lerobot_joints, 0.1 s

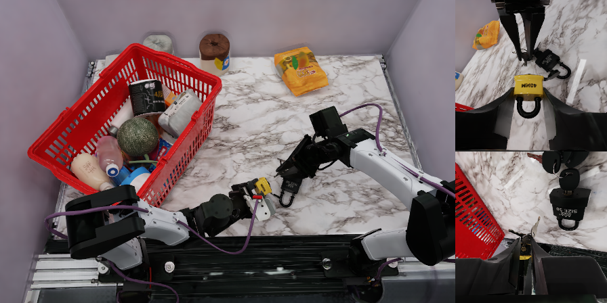R joints 21 79 51 -37 -21 63, 241 -111 103, 23 47 -85, -54 -66 -52, 17. L joints -72 86 20 56 -17 27, 182 -37 106, 57 -81 -17, -76 -43 -48, 44. Camera -162 56 938, 49 -1 -87, -2 -100 0
{"right_j1.pos": 20.8, "right_j2.pos": 78.6, "right_j3.pos": 51.1, "right_j4.pos": -37.1, "right_j5.pos": -20.5, "right_j6.pos": 63.2, "right_grip.pos": 17, "left_j1.pos": -72.1, "left_j2.pos": 86.1, "left_j3.pos": 20.2, "left_j4.pos": 56.2, "left_j5.pos": -17.0, "left_j6.pos": 26.6, "left_grip.pos": 42}

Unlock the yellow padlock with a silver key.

{"right_j1.pos": 20.8, "right_j2.pos": 79.2, "right_j3.pos": 51.2, "right_j4.pos": -37.6, "right_j5.pos": -20.3, "right_j6.pos": 63.2, "right_grip.pos": 0, "left_j1.pos": -72.1, "left_j2.pos": 86.1, "left_j3.pos": 20.2, "left_j4.pos": 56.2, "left_j5.pos": -17.0, "left_j6.pos": 26.6, "left_grip.pos": 0}
